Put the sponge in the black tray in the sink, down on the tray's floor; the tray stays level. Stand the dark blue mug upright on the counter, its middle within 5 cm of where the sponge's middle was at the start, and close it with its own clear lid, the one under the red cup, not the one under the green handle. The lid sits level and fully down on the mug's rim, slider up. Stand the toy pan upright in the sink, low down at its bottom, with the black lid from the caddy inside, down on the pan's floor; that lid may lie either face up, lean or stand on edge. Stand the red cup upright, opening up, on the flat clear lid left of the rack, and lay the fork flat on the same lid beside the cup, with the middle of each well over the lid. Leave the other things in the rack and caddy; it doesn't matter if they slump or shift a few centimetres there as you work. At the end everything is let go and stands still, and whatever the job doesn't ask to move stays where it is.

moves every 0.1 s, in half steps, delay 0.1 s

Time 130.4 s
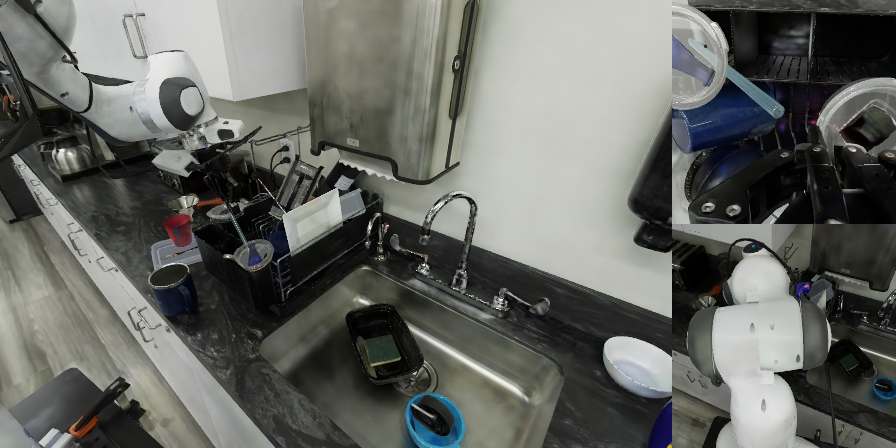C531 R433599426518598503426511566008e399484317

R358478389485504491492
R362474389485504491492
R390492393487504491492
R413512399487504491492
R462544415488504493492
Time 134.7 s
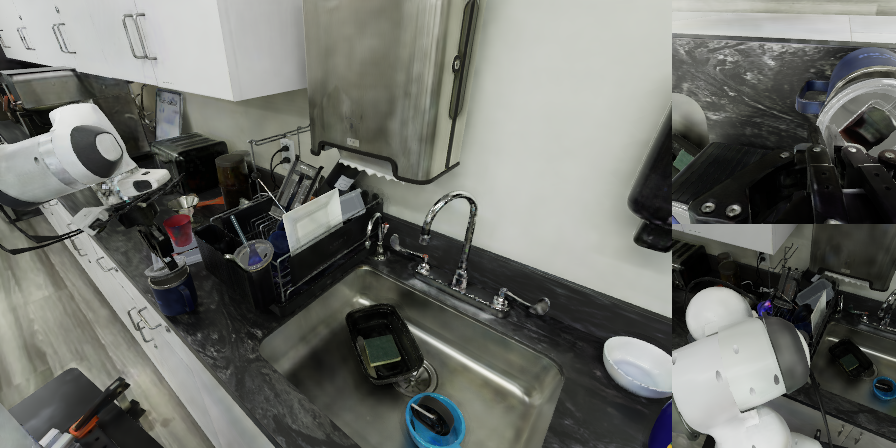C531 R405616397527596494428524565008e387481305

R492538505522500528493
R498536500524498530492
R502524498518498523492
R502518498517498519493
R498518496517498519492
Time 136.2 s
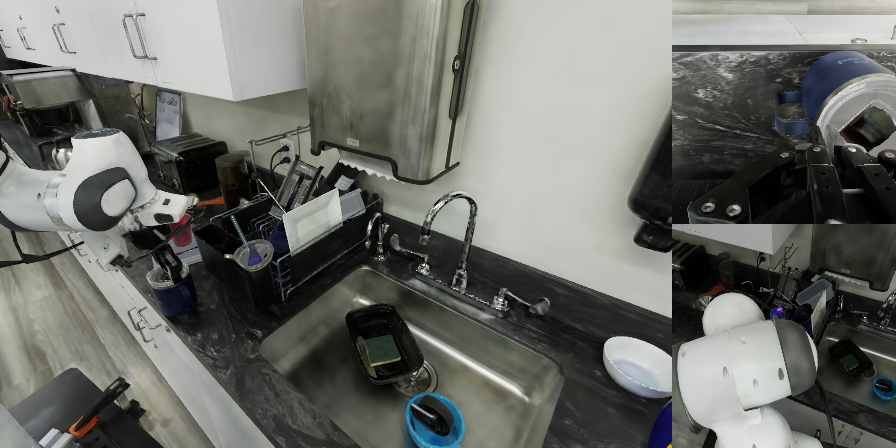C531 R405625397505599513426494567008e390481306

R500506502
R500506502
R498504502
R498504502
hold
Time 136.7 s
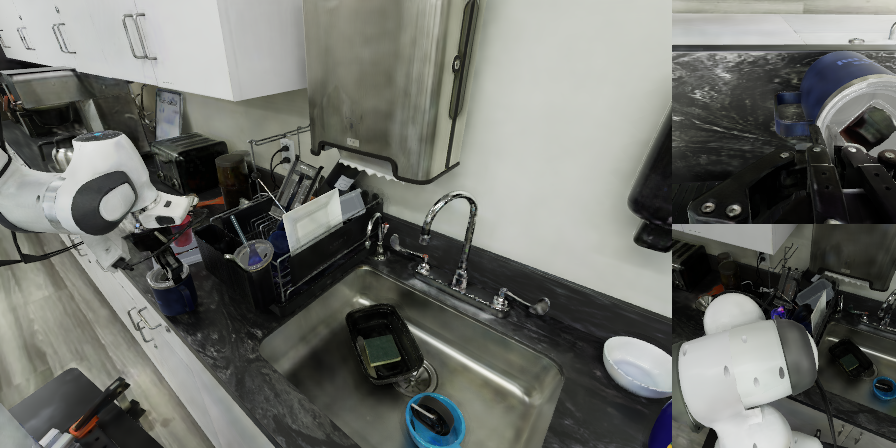C531 R405626397504599515426493567008e390481306

hold
hold
R500500502500500500514
R500500502500500500513
R500500502500500500512
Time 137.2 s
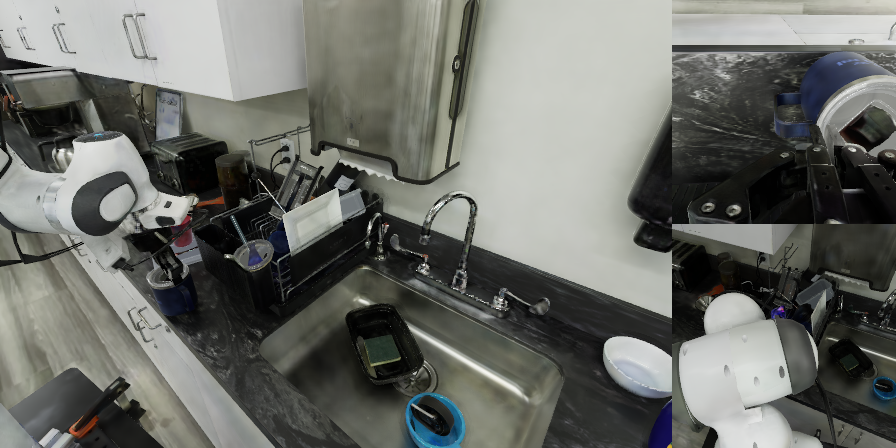C531 R405626397504599515426493567012e390481306

hold
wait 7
R500482500
R500466498
R499436492
R498410480
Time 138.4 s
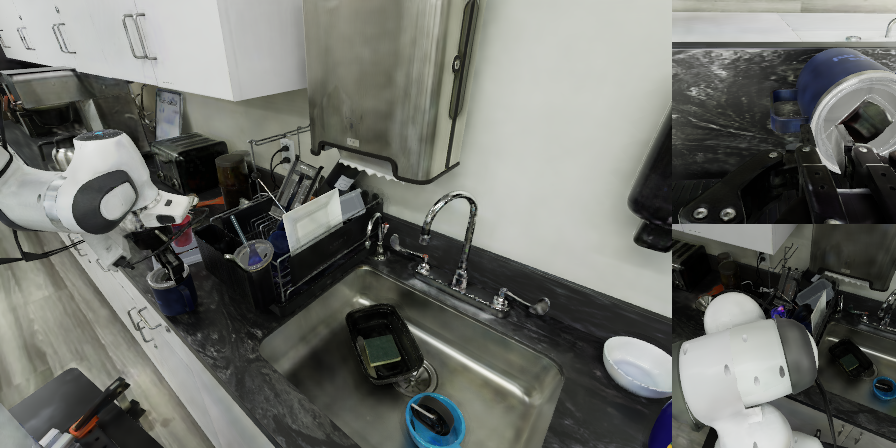C531 R405625398503599515426492567020e390481304

R496380468
R493358455
R492346447
R492342441
R494386449
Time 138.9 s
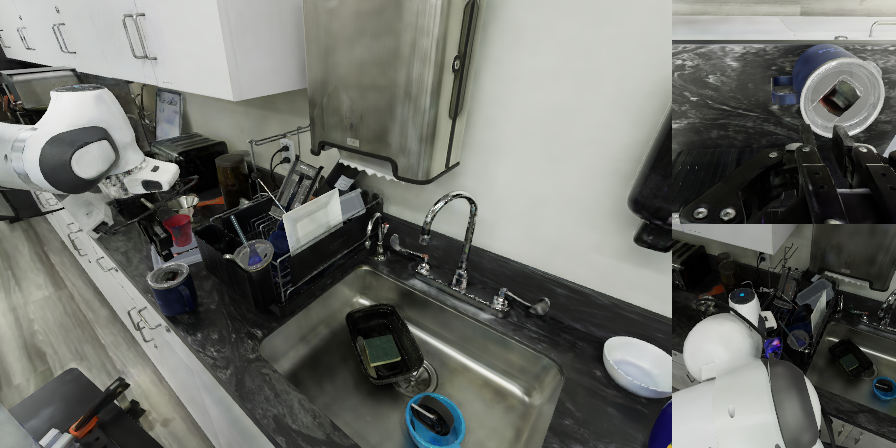C531 R404605395503599514426493567020e383482287

R497432462
R498474472
R500498478
R500508480
R500508480
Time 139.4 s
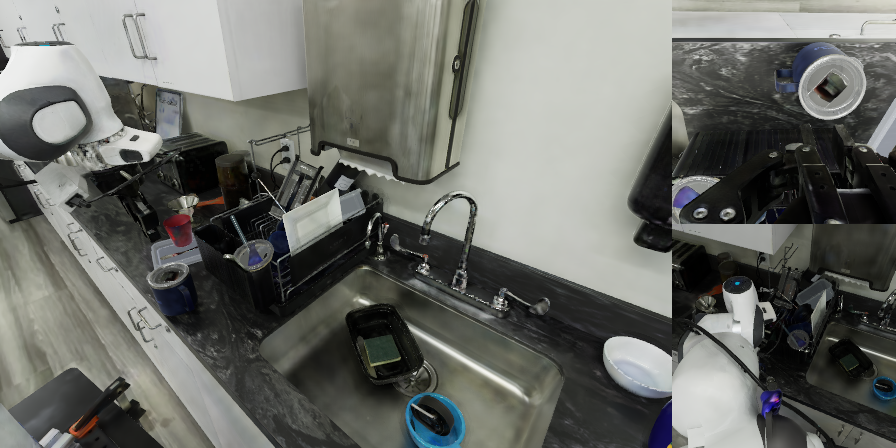C531 R404593392504599516426492567020e378485272

R501504484
R501500490
R500496494
R500494496
R500496498
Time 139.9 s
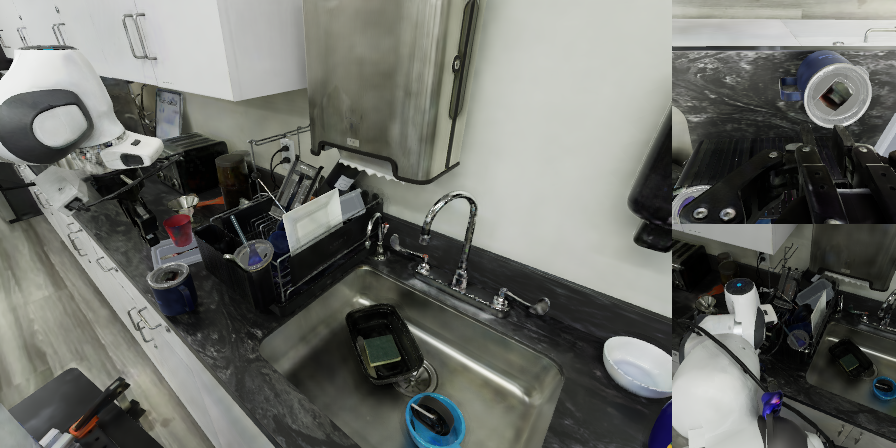C531 R404594390503599514426493567020e378485272

hold
hold
hold
hold
hold
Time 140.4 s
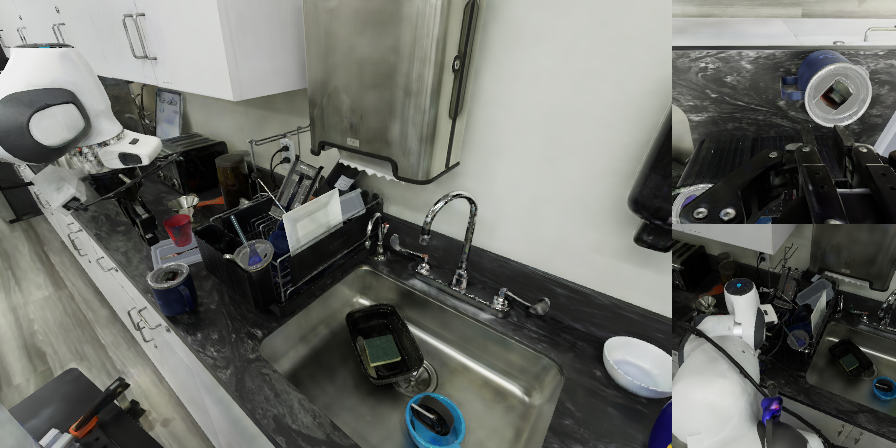C531 R404593390504599515426493567020e378485271

hold
hold
hold
hold
hold
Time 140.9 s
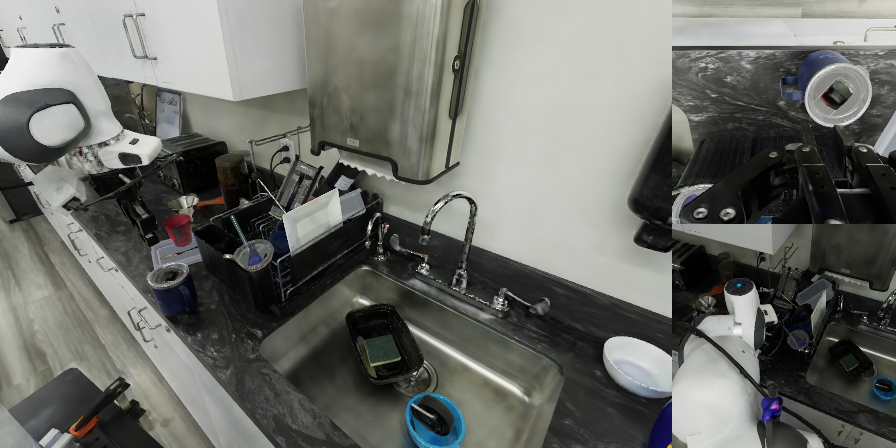C531 R404593390504599515426493567020e378485271

hold
hold
hold
hold
hold
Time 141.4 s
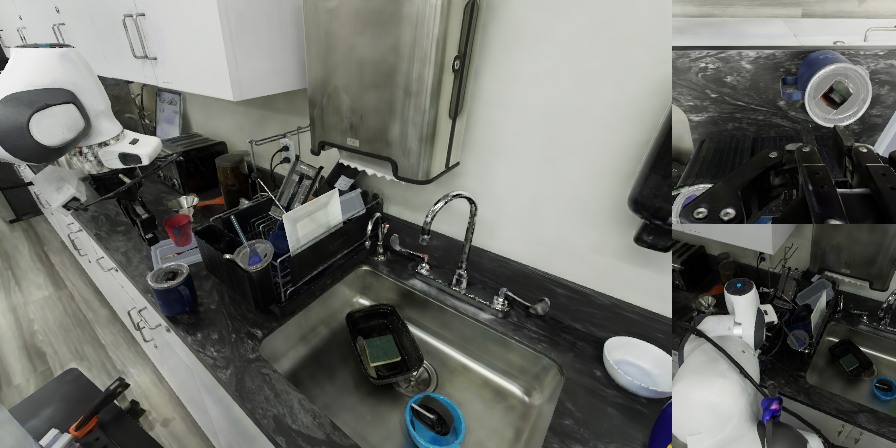C531 R404593390504599515426493567020e378485271

done
